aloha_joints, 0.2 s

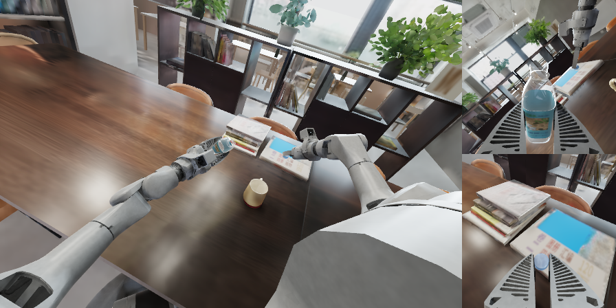R joints -73 -52 25 -83 31 -55 16, 412 -695 123, 67 -22 -71, -22 -97 10, 27. L joints 50 1 45 -67 27 -16 -10, 427 -313 196, 52 -85 -5, -66 -36 -66, 57. Base. Head -27 41. Camera -109 -2 649, 65 -44 -61, -39 -89 23
[0.875, 0.010, 0.788, -1.178, 0.472, -0.277, -0.167, 0.48, -1.279, -0.905, 0.430, -1.449, 0.542, -0.953, 0.288, 0.23, 0.000, 0.000, 0.000, -0.469, 0.723]

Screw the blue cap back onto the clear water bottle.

[0.875, 0.010, 0.788, -1.178, 0.472, -0.277, -0.167, 0.14, -1.439, -0.922, 0.494, -1.564, 0.535, -0.865, 0.358, 0.00, 0.000, 0.000, 0.000, -0.469, 0.723]
